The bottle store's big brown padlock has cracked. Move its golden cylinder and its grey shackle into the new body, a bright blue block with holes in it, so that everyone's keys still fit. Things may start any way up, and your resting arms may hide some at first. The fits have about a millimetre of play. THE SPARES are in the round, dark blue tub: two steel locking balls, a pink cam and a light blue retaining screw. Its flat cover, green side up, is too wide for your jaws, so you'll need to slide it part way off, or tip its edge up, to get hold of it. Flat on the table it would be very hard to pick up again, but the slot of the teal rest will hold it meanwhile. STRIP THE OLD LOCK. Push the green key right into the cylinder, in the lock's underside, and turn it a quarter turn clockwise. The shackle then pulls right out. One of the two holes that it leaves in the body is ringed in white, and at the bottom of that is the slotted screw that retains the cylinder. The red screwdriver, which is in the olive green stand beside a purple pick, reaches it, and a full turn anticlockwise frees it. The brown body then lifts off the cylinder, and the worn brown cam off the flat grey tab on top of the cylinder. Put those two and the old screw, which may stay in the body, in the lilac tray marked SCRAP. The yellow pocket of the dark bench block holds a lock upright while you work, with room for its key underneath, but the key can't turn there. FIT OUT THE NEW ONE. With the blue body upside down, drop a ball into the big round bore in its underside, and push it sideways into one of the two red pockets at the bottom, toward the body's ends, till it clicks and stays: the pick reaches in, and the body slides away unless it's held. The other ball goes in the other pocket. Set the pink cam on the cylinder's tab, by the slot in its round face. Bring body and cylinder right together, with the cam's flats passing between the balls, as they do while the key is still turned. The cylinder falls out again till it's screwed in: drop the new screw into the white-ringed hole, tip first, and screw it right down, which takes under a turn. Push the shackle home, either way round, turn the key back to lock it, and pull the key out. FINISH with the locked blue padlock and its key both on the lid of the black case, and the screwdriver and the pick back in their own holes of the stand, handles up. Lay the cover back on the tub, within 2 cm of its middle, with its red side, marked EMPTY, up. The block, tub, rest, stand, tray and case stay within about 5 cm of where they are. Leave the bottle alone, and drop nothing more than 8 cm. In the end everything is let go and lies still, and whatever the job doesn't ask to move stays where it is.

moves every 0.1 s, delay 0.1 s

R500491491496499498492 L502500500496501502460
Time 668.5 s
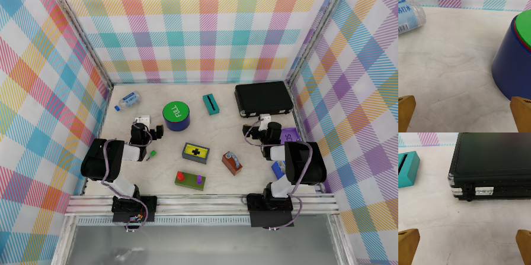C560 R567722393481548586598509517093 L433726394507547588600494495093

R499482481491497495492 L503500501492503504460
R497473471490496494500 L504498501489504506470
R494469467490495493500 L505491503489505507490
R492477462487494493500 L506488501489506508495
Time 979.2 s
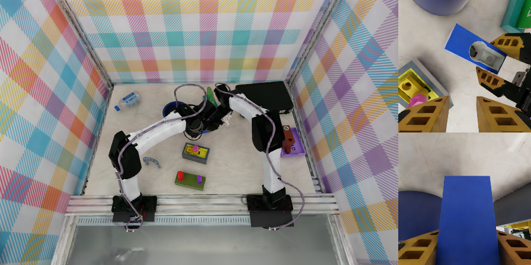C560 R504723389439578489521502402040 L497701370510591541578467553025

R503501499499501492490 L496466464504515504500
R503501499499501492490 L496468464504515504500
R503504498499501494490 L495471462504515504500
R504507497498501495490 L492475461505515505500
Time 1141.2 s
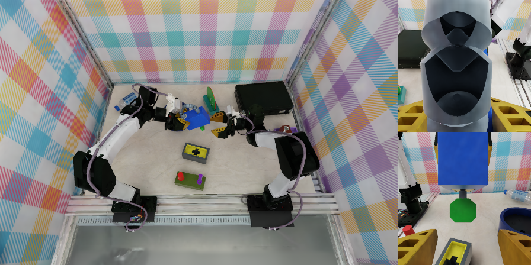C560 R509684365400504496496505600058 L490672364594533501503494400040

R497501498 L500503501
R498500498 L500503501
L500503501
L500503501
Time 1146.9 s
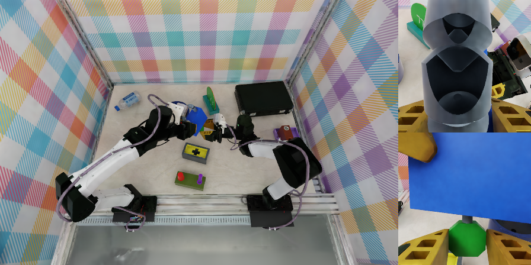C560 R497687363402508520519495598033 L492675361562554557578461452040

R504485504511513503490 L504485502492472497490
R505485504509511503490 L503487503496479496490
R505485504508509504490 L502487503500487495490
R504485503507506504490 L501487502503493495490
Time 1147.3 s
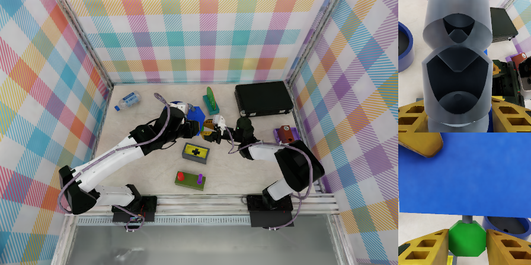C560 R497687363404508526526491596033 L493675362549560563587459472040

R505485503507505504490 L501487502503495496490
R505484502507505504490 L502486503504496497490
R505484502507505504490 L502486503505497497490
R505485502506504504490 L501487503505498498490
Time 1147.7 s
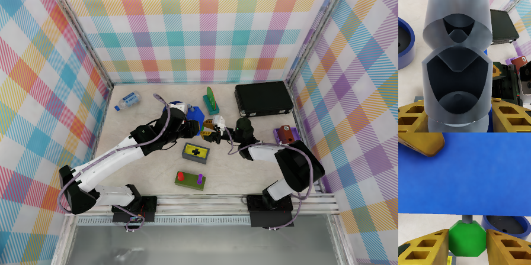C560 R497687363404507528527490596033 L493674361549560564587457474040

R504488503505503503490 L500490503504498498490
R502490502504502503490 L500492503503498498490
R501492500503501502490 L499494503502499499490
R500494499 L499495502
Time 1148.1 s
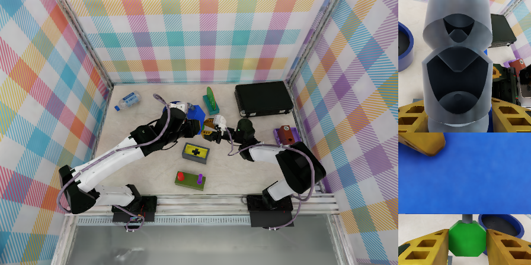C560 R498685364405504531530488595033 L493672362549558565586457474040

R500495499 L499496502
R500496499 L499497502
R500497499 L498498502
R499498499 L498499502
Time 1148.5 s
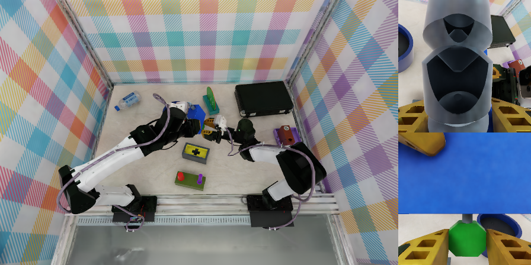C560 R498684364405503532531487594033 L493671362549557566586457473040

R499498499 L499499501
R499498499 L499499501
R499498499 L499499501
R499498499
R499498499
R499499498
R499499499
hold
R501501499500498500490 L499500501502503500490
R501503499499497500490 L498500501504506499490
R501503499499497500490 L499500500503506499490
R501504498499497500490 L499502500503505499490
R501507499498497499490 L499504500502503500490
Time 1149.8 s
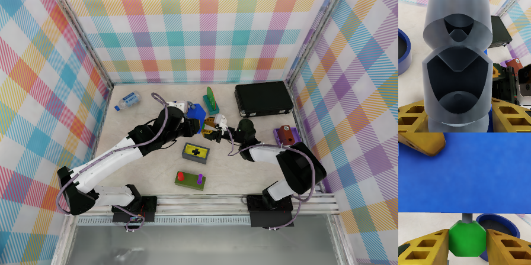C560 R498683364405501531531485594033 L493670362552556565585457469040

R500508499497497499490 L499506500
R500509498497497498490 L499507500
R500509498496497498490 L499507500
R499509498497497498490 L499507500
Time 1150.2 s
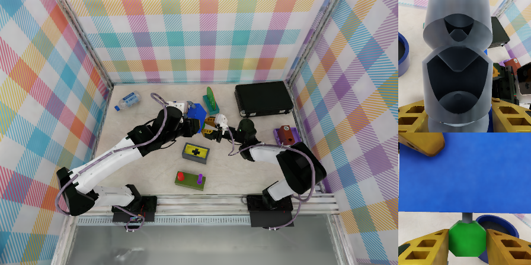C560 R498682364405501531531485594033 L494670362554554565584457467040

R499509499497498498490 L498506501
R498509499497498498490 L498506500
R499507499497499499490 L498504500
R499505499 L499502500
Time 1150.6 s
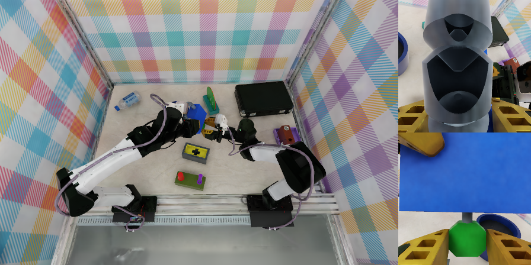C560 R498684364405502530529486595033 L494671362554554564584456467040

R499503499
R499503499
R499503499
R500503499
R500503500
R500503500
R500503500
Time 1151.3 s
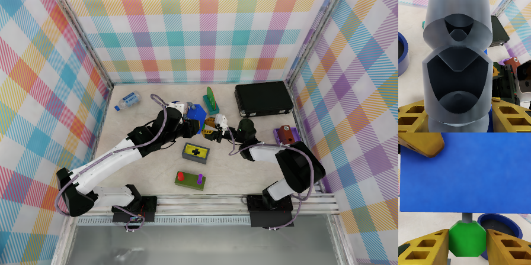C560 R498684364404502529529487595033 L493671362554555564584457466040

R500503500
R500503500
R500503500
R501506500
R503508500
R503508500
R504510500
R505510500
R506509501 L500498501
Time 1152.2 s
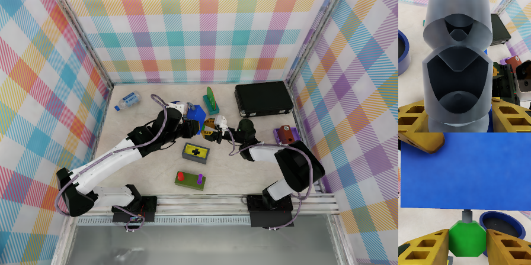C560 R498686363404503528528488595033 L493672361553556564584458467040

R505506502 L501497502
R504502502 L502497501
R504500502 L502497501
R504500502 L502497501
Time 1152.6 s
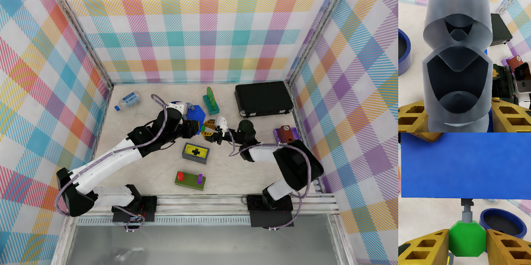C560 R499687363404503528528488595033 L493672361553556564585458467040

R504500502 L502497501
R503500502 L502497501
R503500501 L501498501
L501498501
hold
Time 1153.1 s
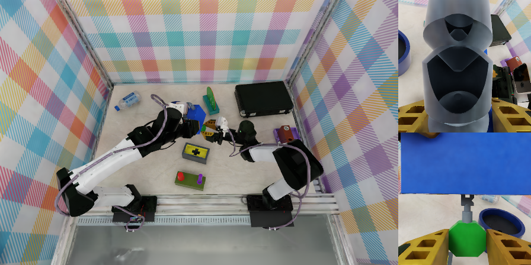C560 R499688363404503529528488595033 L493671361553555564584457467040

hold
hold
R502505500
R504508501
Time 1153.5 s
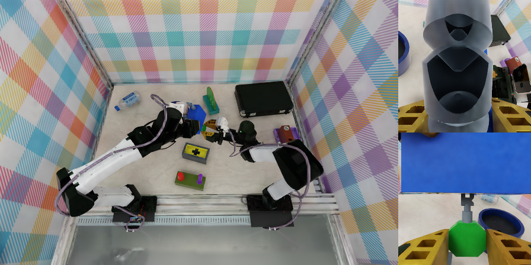C560 R500688363404502529529487595033 L493671361554555564584457467040

R505511501
R503507500
R501505498
R501506498
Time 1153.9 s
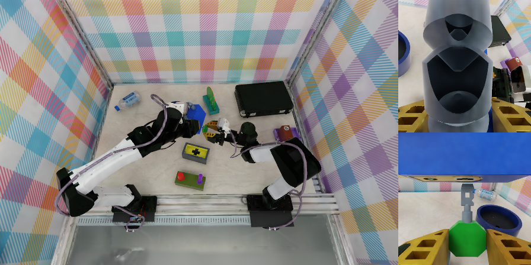C560 R501690364405502530530487595033 L493671362553555565584458467040

R502509499
R502510499
R501507498
R500504498
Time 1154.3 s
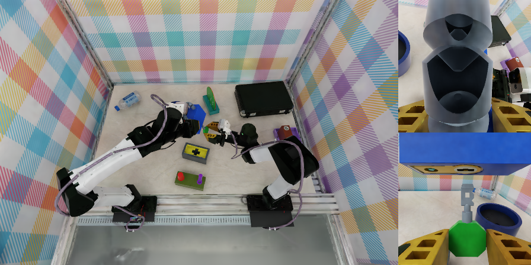C560 R503693364405502530530487595033 L493671362553555565584458467040

R499502499
R498503499
R498503499
R498503499
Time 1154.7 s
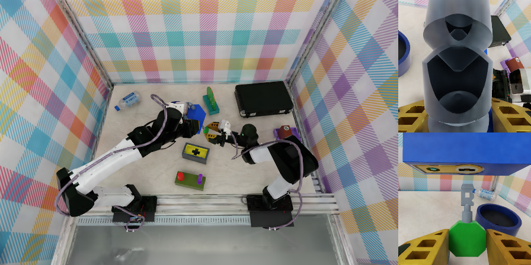C560 R503692363405501530530486595033 L493671362553555565584458467040

R498503499
R499503499
R499503499
R499502499
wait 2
R502506509496502497490
R505510517493505494490
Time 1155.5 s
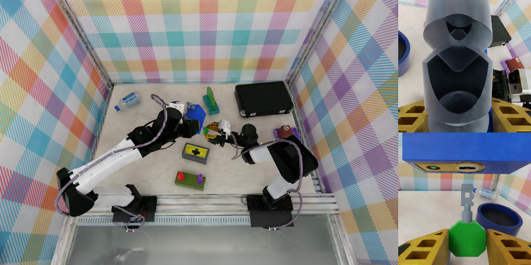C560 R503693363405502530529487595033 L493671362553555565584458467040

R510515530490509491490
R514514541489513489490
R512508535493511491490
R515510535492512489490
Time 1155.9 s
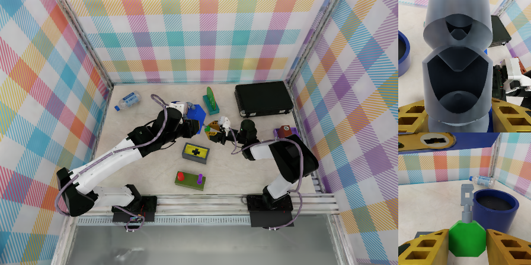C560 R505698372408514536535497593033 L493671362553555564584458467040

R519513537490513487490
R517508533493512489490
R521507535492513488490
R524510535491513487490
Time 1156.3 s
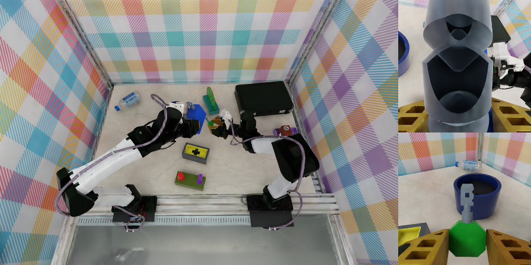C560 R509703380413527541544503590033 L493671362553555564584457467040

R521506532493511489490
R525507533492512488490
R528513533489512486490
R525511529491510487490
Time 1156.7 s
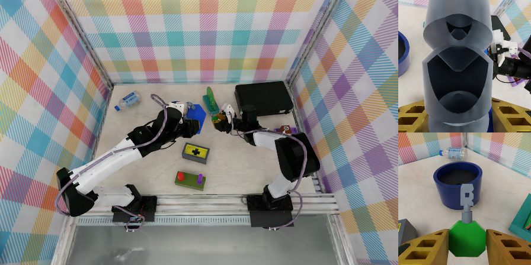C560 R515704390421539547553506584033 L493671362553555564584457467040

R529510529490511487490
R532511528488511486490
R529508526490509487490
R533507526490510486490
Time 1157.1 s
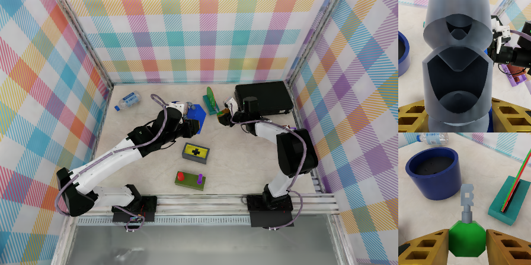C560 R522706400431552550563509577033 L493671362553555564584457467040

R535508524488510485490
R532506521489508487490
R537505522488509486490
R540506520487509486490
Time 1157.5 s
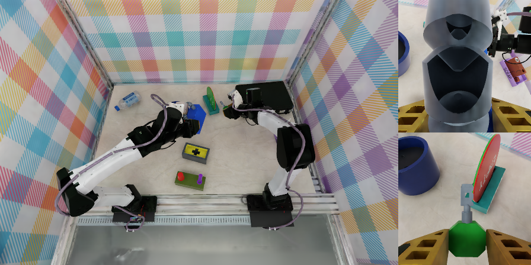C560 R530707408441564550570509571033 L493671362553555564584457467040

R537505518488508487490
R540506516487508486490
R542506514486508486490
R540505513487507486490
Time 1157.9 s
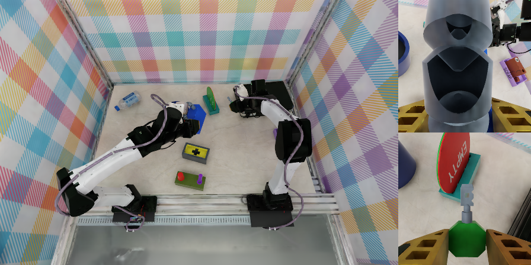C560 R540708416453574547577509563033 L493671362553555564584457467040

R543506511487508486490
R545508510486508486490
R543509509486508486490
R544511508486508486490
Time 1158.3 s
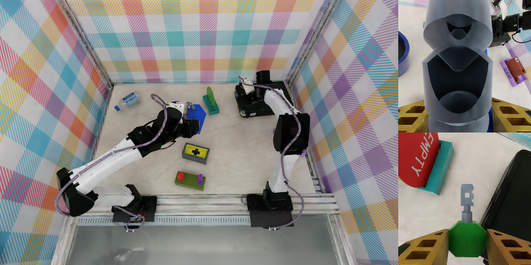C560 R552709424465583543583506555033 L493671362553555564584457467040

R541512504487507487490
R537511502488506488490
R532510499489505489490
R525507497491503491490
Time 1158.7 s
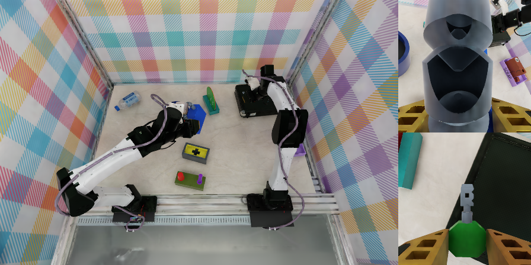C560 R562712428476590537588503548033 L493671362553555564584457467040

R518509495494502493490
R513511494495501495490
R511512496496500496490
R510515496496500496490
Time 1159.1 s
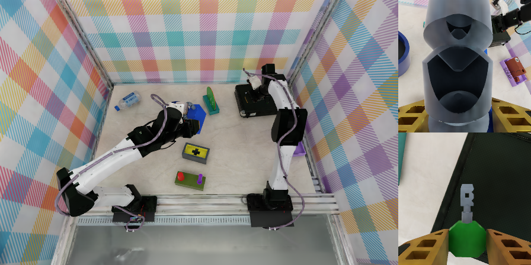C560 R564713428479591536589502546033 L493671362553555564584457467040

R511517496496500496490
R511518496496500496490
R511518497497500496490
R510516499498500496490
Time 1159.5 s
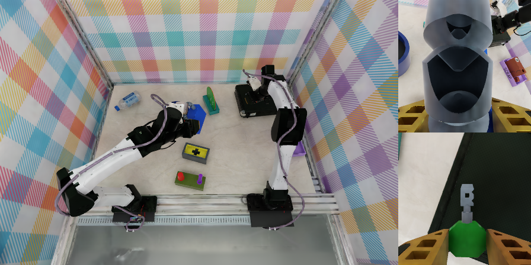C560 R565716427480592533589503546033 L493671362553555564584457467040

R509512500499500496490
R509508501499500497490
R509507501499500497490
R508507500499500497490
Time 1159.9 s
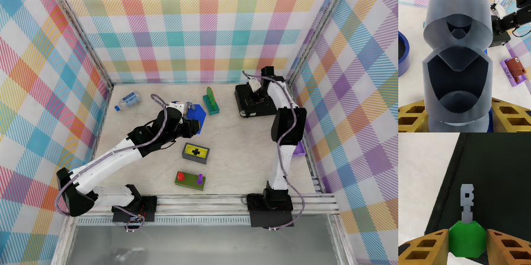C560 R565718427481592533589502546033 L493671362553555564584457467040

R508506500499500497490
R507505500
R505504500
R503502500
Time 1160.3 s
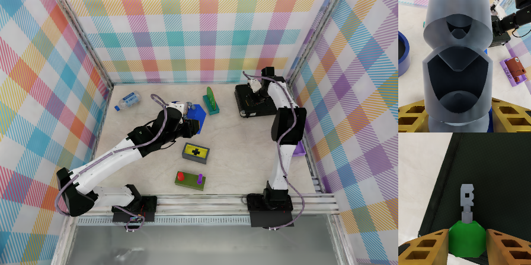C560 R567719427483593532589501546033 L493671362553555564584457467040

hold
hold
hold
R499503500
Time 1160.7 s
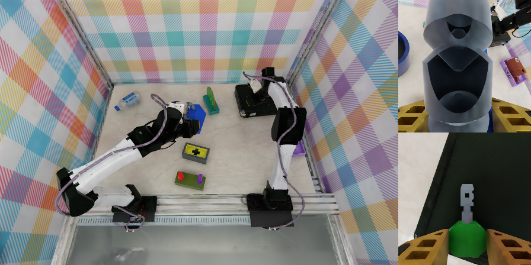C560 R567720427483593532589500546033 L493671362553555564584457467040

R499507500
R499509500
R499509500
R499509500
R499509501
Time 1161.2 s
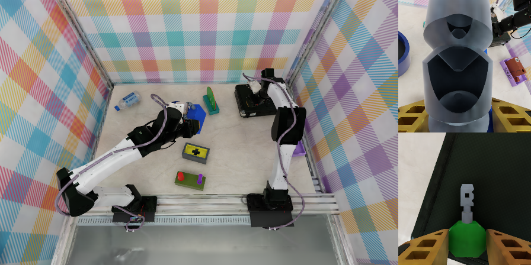C560 R567722427483593532589500546033 L493671362553555564584457467040

R499510500
R499507500
R499505500
R499503500
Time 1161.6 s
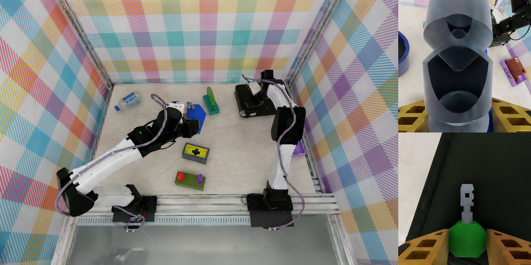C560 R567724427483593532589500546033 L493671362553555564584457467040

hold
R499502499
R499502499
R499502499
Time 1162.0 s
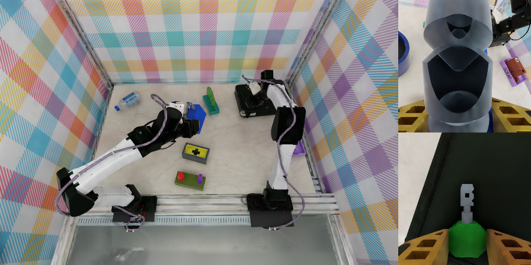C560 R567724427483593532589500546033 L493671362553555564584457467040

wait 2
R499501499500500500517
R499501499500500500517
R499501499500500500516
R500500498
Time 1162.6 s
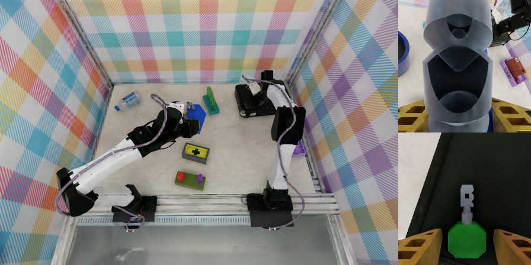C560 R567724428483593533589500546049 L493671362553555564584457467040

R500500498
R500500497
R502487492 L501502508501504501490
R505474487 L503504515503508502490
R501461482500496501500 L506505524507515503490
R497448479502492502500 L512503528510521503490
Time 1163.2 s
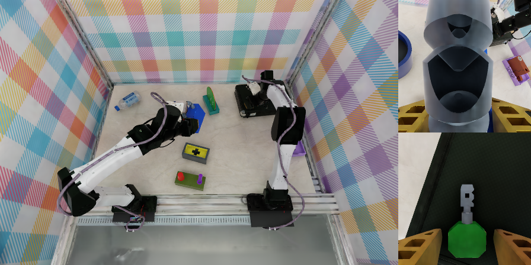C560 R567724426483594531589501546049 L491674366553557563585460465040

R496450484504492502500 L515497518510519501490
R486448487507486504500 L519495515511521501490
R477449487509481506500 L520492516513524501490
R470450485510476507500 L522492520515527501490
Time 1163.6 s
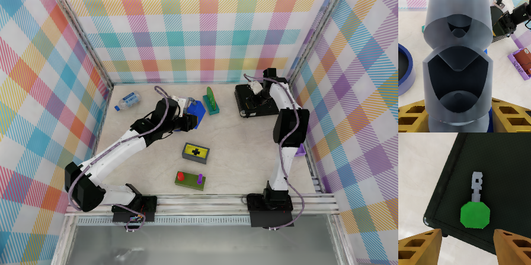C560 R566716422480593530584500554049 L493677372560557556579467449040

R465449485511473507500 L520492525516527502490
R463450483512471507500 L521492522517529502490
R460454482512470508500 L524491520518530502490
R458454481512469508500 L524493518518531501490
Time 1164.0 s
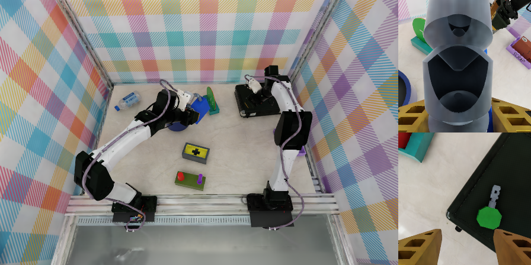C560 R559708418469590532569499572049 L496680381567556548569477431040

R459454480512470508500 L524495518518530501490
R460453479512470508500 L524499517518530501490
R461451478514470509500 L524501517517530501490
R461447478515470509500 L524504517517531501490
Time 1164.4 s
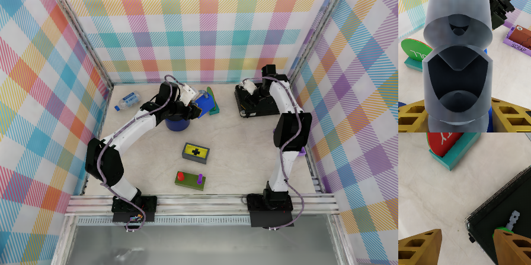C560 R550704413457586527548496587049 L500683390574555539551491415040

R461444479516470510500 L524506517517531500490
R460444478517470510500 L523512515516531500490
R459445477517471510500 L523517514515530500490
R468452480513478509500 L518512504510524499490
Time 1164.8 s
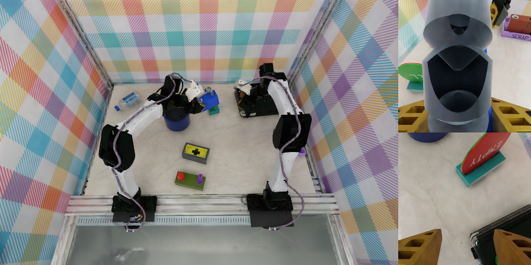C560 R542697409446581523525489596049 L505688399580553529530507405040

R470454481512480509500 L516513500508522498490
R473457482512483509500 L514512497506520498490
R473459482511483508500 L515511499506520497490
R474460482510485508500 L512514497503518498490
